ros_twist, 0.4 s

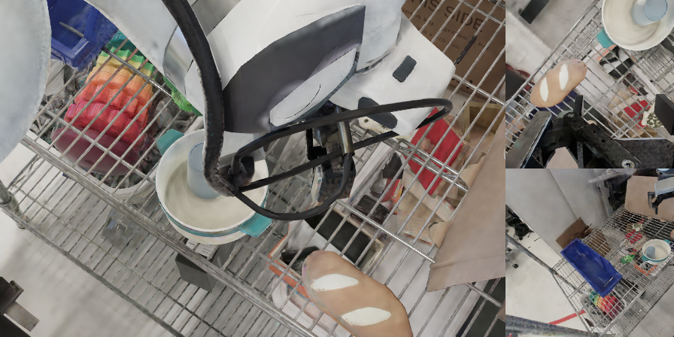R 624 -80 204, -1 0 -100, 68 73 -1, 74. Camera 323 -244 912, 32 26 -91, 62 -78 0

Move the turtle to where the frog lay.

twist: {linear: {x: 0.000, y: 0.001, z: -0.001}, angular: {x: 0.00, y: 0.00, z: 0.00}}
gripper: {position: 0.074}
